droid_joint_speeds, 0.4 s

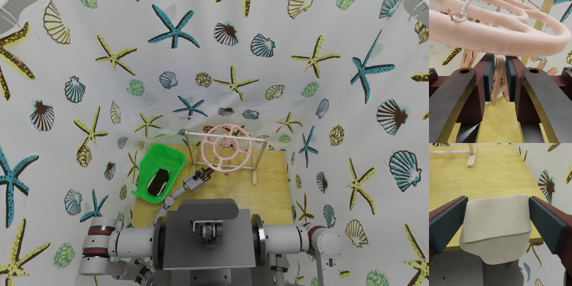R joints 19 -95 -81 -104 -1 -29 9, 77 -362 117, 87 -16 -47, -19 -98 -1, 64. L joints 93 95 -60 -99 -61 27 53, 440 -24 245, 61 -80 -4, -77 -60 21, 12. Camera -95 -10 1450, 50 -2 -86, -2 -100 1

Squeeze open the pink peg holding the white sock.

[0.01, 0.00, 0.01, -0.08, -0.09, 0.24, 0.08, 0.24, 0.00, 0.00, 0.00, 0.00, 0.00, 0.00, 0.00, 1.00]
